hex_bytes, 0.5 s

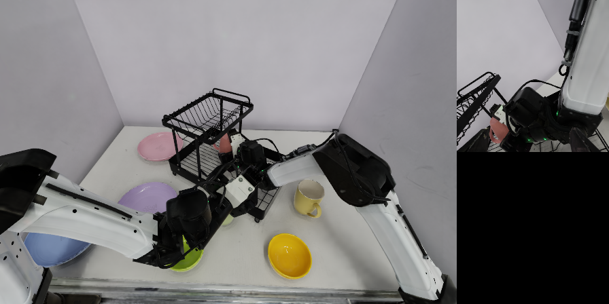R 11 518 595, -44 30 85, -89 1 -46, 81. L 44 357 333, 56 -6 83, 72 52 -45, 74. Camera 591, 1 66 76, 100 -1 0

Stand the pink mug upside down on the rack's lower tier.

8677DE94C8107EB7F796580F7F780080880E7F2386
